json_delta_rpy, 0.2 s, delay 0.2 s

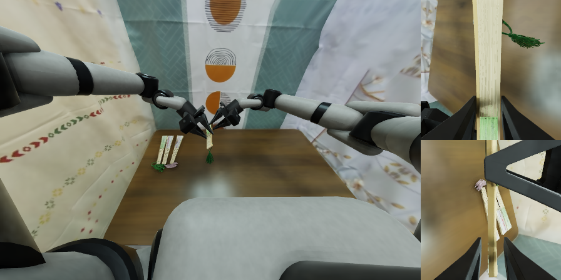R 456 45 218, -21 77 -60, 26 64 72, 23. L 385 64 234, -26 -64 -72, -22 77 -60, 25. Base. Camera 63 58 533, 70 0 -72, -1 -100 0

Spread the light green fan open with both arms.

{"right": {"position": {"x": -0.4, "y": -0.6, "z": -0.7}, "rotation": {"roll": -0.2, "pitch": 0.0, "yaw": 0.5}, "grip": 0.00}, "left": {"grip": 0.00}}
